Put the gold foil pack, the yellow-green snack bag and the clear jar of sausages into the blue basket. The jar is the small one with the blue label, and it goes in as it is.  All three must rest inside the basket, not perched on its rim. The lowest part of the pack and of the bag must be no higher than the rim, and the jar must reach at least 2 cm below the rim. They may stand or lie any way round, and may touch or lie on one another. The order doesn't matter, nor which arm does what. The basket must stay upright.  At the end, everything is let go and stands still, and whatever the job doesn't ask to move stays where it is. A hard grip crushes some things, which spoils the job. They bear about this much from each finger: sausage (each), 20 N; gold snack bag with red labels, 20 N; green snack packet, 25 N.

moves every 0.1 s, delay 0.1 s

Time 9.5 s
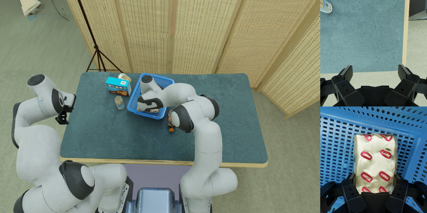C561 R481812422500600499493499400063e538683344 L375741368499600500494500400085e426652261

R501502501501500500515
R500502500500500500507
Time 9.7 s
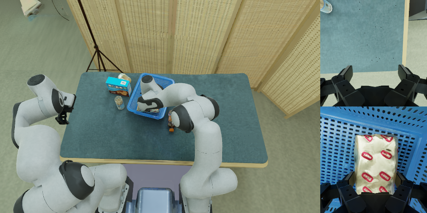C561 R481812423500600500492500400077e538683344 L375741368499600500494500400085e426652261

hold
hold
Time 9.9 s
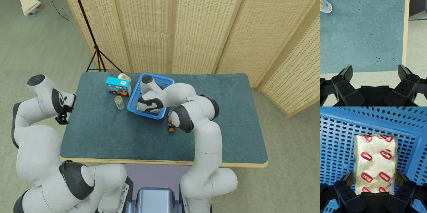C561 R481813423500600500492500400080e538683344 L375741368499600500494500400085e426652261

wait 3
R500494500
R500488500500499500500
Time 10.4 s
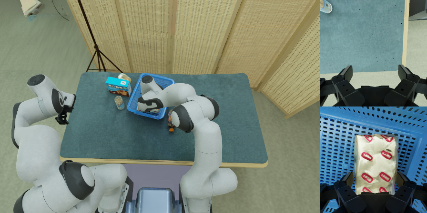C561 R481813423499600500492500400080e538683344 L375741368499600500494500400085e426652261

R503471498500497499500
R505459496500496500500
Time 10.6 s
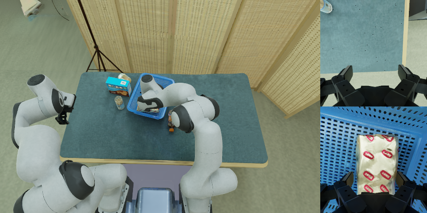C561 R481810423500600500493500400080e539681343 L375741368499600500494500400085e426652261

R518453491500492500505
R528456486499488500505
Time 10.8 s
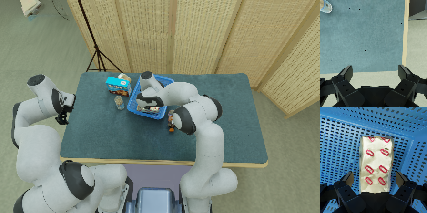C561 R482800423500600501498501400081e540676339 L375741368499600500494500400085e426652261

R542462480499481500500
R547464477500475501500
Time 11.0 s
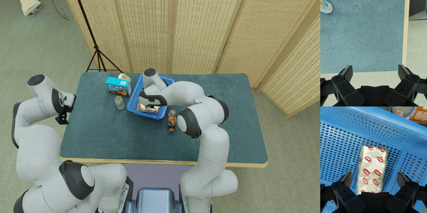C561 R489791420501600500509500400085e544669332 L375741368499600500494500400085e426652261

R554471473500471501500
R554476473500468501500
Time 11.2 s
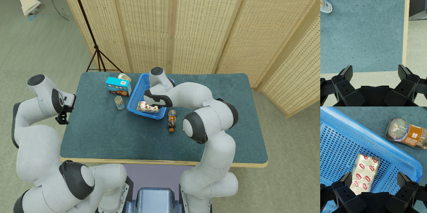C561 R500784415500600500529500404085e549662324 L375741368499600500494500400085e426652261

R553482474499467500500
R552483475500467500500
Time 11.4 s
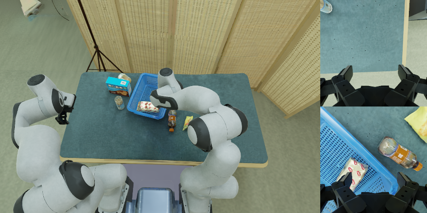C561 R511779409500600500552500415085e551657315 L375741368499600500494500400085e426652261

R553489474500468501500
R555493473500468501500
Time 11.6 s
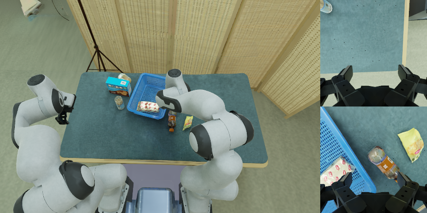C561 R522776404500600500572500430085e552653306 L375741368499600500494500400085e426652261

R551504476500473500500
R545511479500478500500
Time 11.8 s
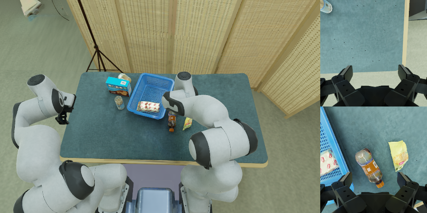C561 R533775398500600500586500448085e551651299 L375741368499600500494500400085e426652261

R536525483500483500500
R534532485500487501500
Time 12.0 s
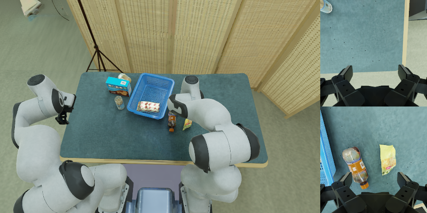C561 R542778394500600500593500462085e551651296 L375741368499600500494500400085e426652261

R524533489501492500500
R517529493501496500500
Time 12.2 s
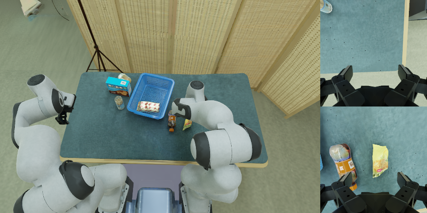C561 R548785391500600500595500470085e553651298 L375741368499600500494500400085e426652261

R506519497
R503512499
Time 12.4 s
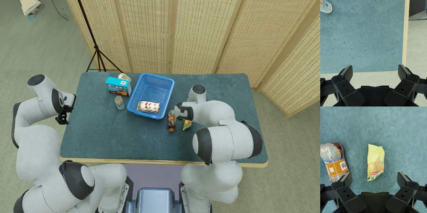C561 R551791389500600500596500472085e555652301 L375741368499600500494500400085e426652261

R501505501
hold
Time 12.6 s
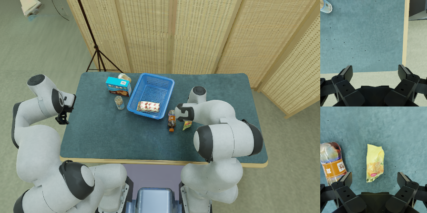C561 R551792389499600500596501472085e556652303 L375741368499600500494500400085e426652261

hold
hold
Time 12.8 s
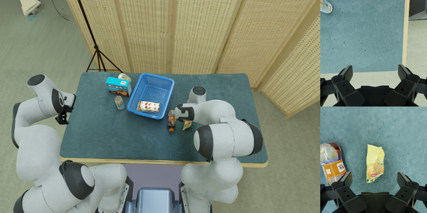C561 R551793390500600501596501472085e556652303 L375741368499600500494500400085e426652261

hold
R501505499500499500483
R500509499500499500483
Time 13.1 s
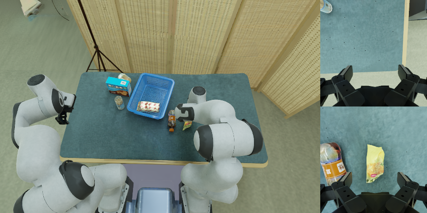C561 R551793389500600500596500472083e556652303 L375741368499600500494500400085e426652261

R500521501500500500486
R501528502499500499500
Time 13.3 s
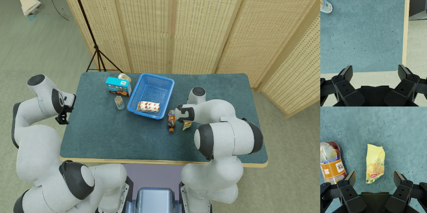C561 R551795389500600500596500473070e557653306 L375741368499600500494500400085e426652261

R501533502
R501532503
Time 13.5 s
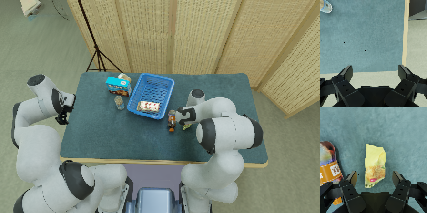C561 R551802389500600499596500473068e559655311 L375741368499600500494500400085e426652261

R500526502
R500523501
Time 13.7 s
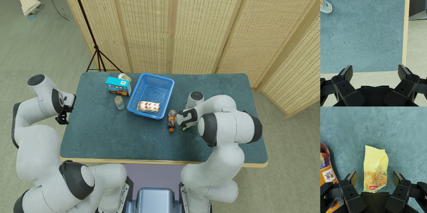C561 R551809389500600499596500473068e562658317 L375741368499600500494500400085e426652261

R500514502
R501510502
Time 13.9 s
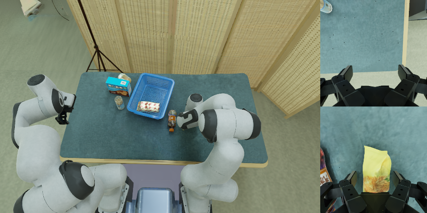C561 R551813389500600499596500473068e563661321 L375741368499600500494500400085e426652261

R501504501
hold
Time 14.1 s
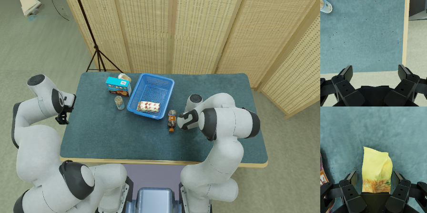C561 R551814390500600499596499473068e563662323 L375741368499600500494500400085e426652261

hold
hold
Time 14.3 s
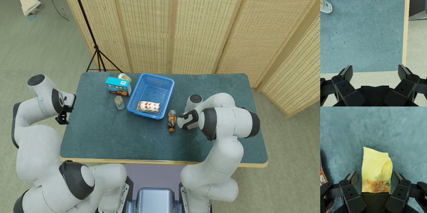C561 R551815390500600499596499473068e563662323 L375741368499600500494500400085e426652261

R500499500501500500473
R500499500500500500473
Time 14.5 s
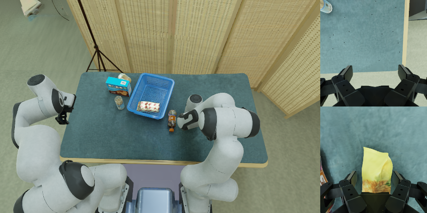C561 R551815390500600499596500473066e563662323 L375741368499600500494500400085e426652261

R500499499500500500476
R500499500500500500485
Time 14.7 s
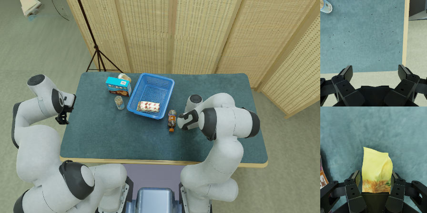C561 R551815390500600500596500473051e563662323 L375741368499600500494500400085e426652261

R500499501500500500494
hold
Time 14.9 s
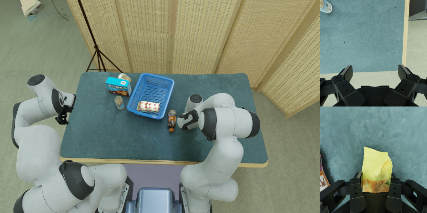C561 R551814390501600500596499473041e563662323 L375741368499600500494500400085e426652261

R500497500
R500494500
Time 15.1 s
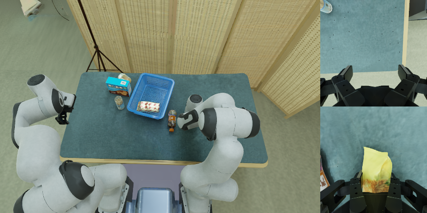C561 R551814390501600500596499473041e563661322 L375741368499600500494500400085e426652261

R500485500
R500478499
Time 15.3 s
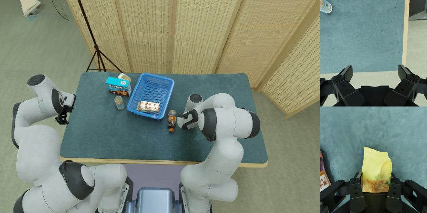C561 R551813390500600500596499473041e563661321 L375741368499600500494500400085e426652261

R500472499
R500470499
